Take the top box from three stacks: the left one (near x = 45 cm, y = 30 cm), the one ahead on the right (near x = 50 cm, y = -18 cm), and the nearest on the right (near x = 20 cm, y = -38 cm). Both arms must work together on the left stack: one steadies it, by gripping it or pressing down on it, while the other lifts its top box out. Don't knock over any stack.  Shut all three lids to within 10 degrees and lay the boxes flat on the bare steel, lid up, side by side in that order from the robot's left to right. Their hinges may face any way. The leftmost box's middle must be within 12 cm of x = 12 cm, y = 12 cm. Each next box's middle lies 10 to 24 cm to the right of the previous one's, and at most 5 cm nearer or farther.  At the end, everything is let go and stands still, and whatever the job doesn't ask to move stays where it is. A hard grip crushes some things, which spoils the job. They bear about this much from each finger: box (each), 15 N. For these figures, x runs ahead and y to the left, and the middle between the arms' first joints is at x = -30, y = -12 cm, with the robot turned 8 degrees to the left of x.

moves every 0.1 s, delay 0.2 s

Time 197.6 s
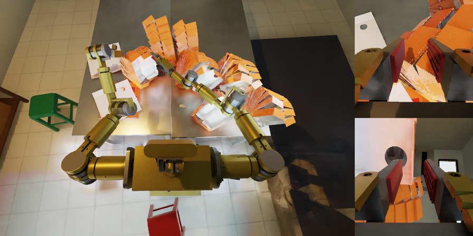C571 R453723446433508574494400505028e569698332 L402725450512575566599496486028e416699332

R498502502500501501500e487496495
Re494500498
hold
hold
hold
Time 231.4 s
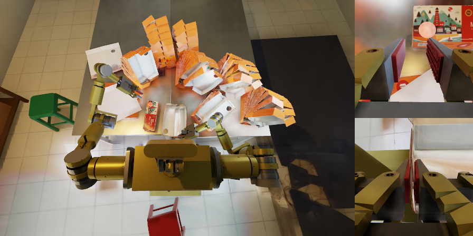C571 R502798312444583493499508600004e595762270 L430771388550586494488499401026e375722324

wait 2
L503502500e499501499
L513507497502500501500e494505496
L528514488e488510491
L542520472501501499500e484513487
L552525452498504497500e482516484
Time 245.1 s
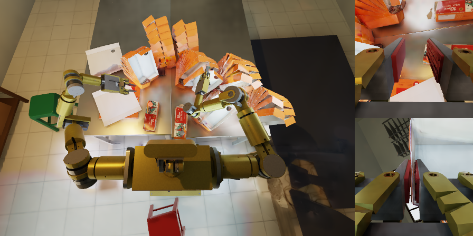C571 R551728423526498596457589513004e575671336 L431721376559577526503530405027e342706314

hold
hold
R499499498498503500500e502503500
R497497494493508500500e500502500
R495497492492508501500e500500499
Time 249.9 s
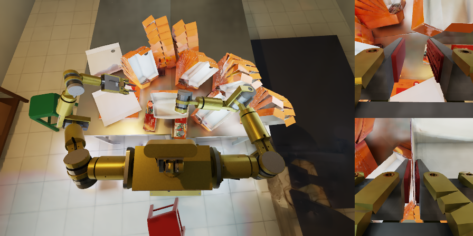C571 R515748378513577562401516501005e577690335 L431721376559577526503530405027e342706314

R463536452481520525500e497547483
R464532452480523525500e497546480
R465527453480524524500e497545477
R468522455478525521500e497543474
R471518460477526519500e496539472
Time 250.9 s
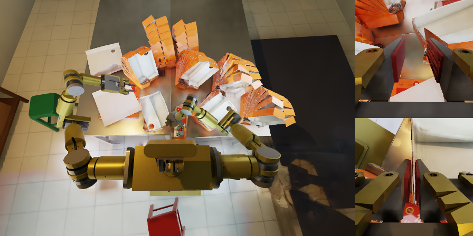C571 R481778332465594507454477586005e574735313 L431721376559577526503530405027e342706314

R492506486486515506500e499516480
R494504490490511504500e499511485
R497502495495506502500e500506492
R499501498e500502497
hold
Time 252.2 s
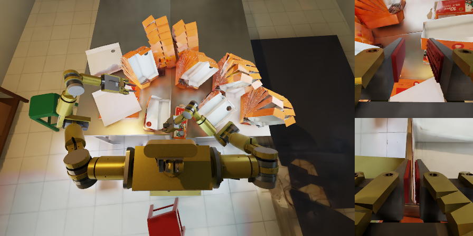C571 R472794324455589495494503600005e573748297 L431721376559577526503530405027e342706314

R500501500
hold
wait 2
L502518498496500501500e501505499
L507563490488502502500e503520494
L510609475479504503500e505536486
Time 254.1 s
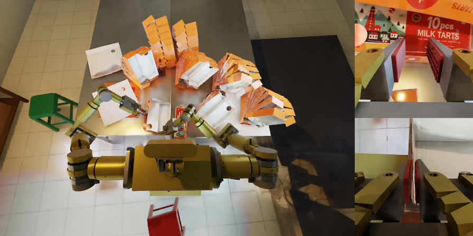C571 R472799322456590495494503600005e573749294 L436782355555583489495490401027e345725305

L513497499500502498500
L512495500500502498500
L512493500501501498500
L512492500501501498500
L511492500500502497500
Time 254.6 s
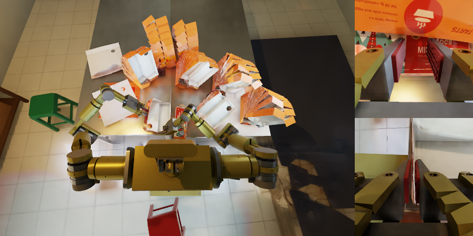C571 R472799322456590495494503600005e573749294 L443780355557581487491491401027e349726308

L512492500501501497500
L509494500
L509494499500501498500
L511492500500502497500
L512492500501502497500
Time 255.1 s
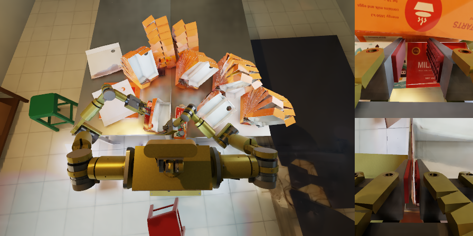C571 R472799322456590495494503600005e573749294 L449776355560579487489492401027e351727309

L511492500
L511492499501501498500
L509494499
L509494499500501498500
L511492499500501497500
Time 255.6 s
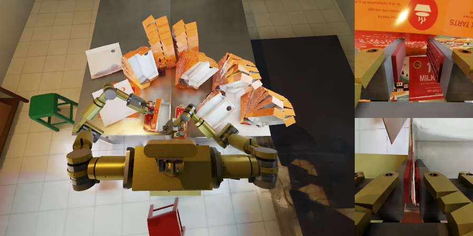C571 R472799322456590495494503600005e573749294 L454772355563576487486494401027e353727311

L511491499501501497500
L511491499501502498500
L511492499500502498500
L508493499
L503497499
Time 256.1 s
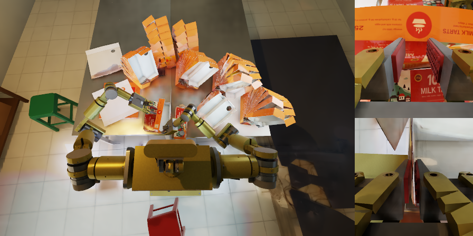C571 R472799322456590495494503600005e573749294 L460767355567573486484496401027e356727312

hold
hold
hold
R500499500500500500523
R500499500500500500523
R500500500500500500517
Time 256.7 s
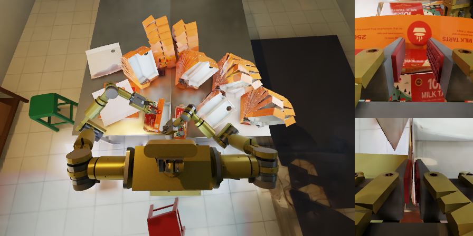C571 R472799322456590495494503600005e573749294 L462766355567573486483496401027e357727313

hold
hold
hold
R502493501e499500499
R508478502499503501500e496502495
R516463505499507503500e494504490
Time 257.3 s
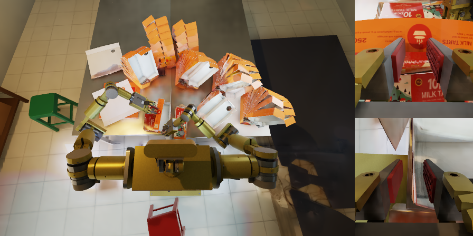C571 R472798322456590495495503600026e573749294 L462766355567573486483496401027e357727313

R525456507498509503500e493505488
R530460507498511502500e491503489
R529468505498511501500e493503490
R520482502499506500500e495502493
R507493501e498501497
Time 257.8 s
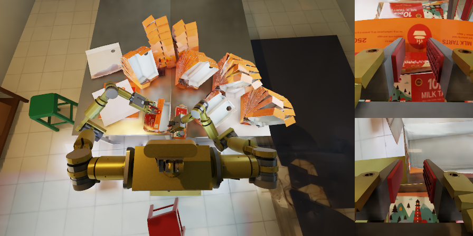C571 R484779325453588499509506599026e570751290 L462766355567573486483496401027e357727313

hold
hold
hold
hold
L516510499500501498500e509507500
L546528495500503495500e526518500
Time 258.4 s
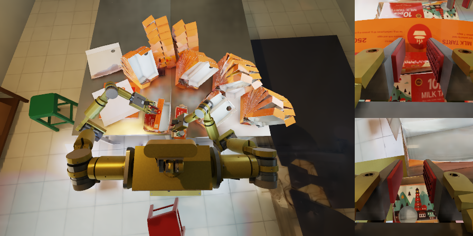C571 R488776326453588501513506599026e568751288 L462766355567573486483496401027e358728313

L550530490500503496500e530519500
L524514492e515509499
L506502497
hold
hold
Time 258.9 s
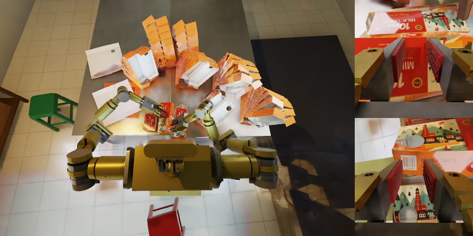C571 R488776326453588501513506599026e568751288 L478775352570569483479497402027e366733313

hold
hold
L501514500e501504498
L503539500500500503500e504509494
L503543497500500504500e506510494
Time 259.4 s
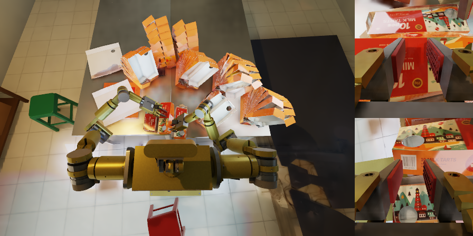C571 R488776326453588501513506599026e568751288 L478776352570569484479498402027e366733313

L502521497e502506495
L500504499
hold
hold
hold
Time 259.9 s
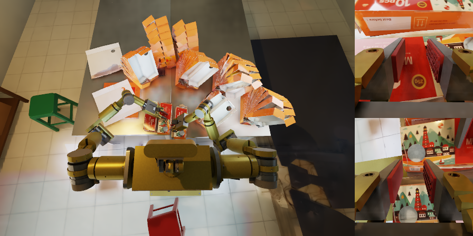C571 R488776326453588501513506599026e568751288 L478788352567572483480496402027e368736312

L504482504501500498500e500497503
L511447509503501494500e501489510
L512441509503502493500e502487512
L505471505502501497500e501493506
L501494502
hold
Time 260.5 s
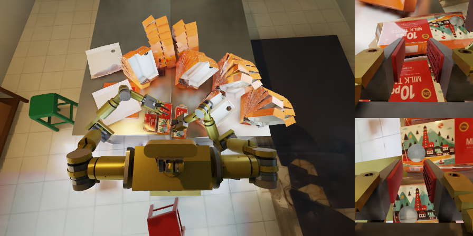C571 R488776326453588501513506599026e568751288 L482771355572567485478502402027e368732315

hold
hold
hold
hold
hold
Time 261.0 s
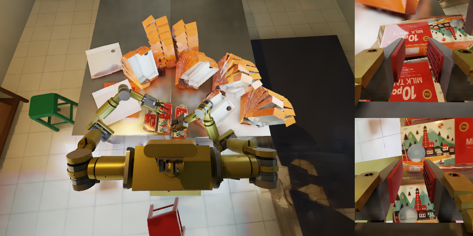C571 R488776326453588501513506599026e568751288 L482770355573567485479502402027e368732315

hold
hold
hold
hold
hold
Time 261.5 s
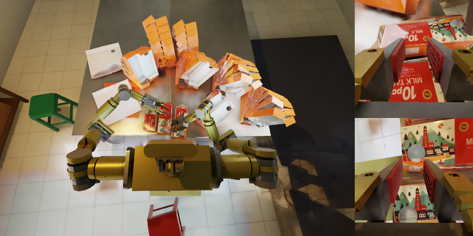C571 R488776326453588501513506599026e568751288 L482770355573567485479502402027e368732315

hold
hold
hold
hold
hold
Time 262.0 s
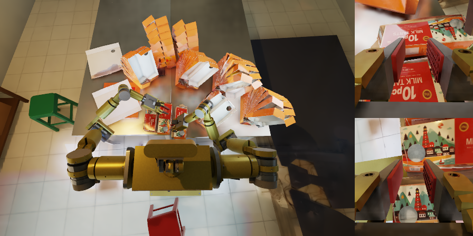C571 R488776326453588501513506599026e568751288 L482770355573567485479502402027e368732315

done
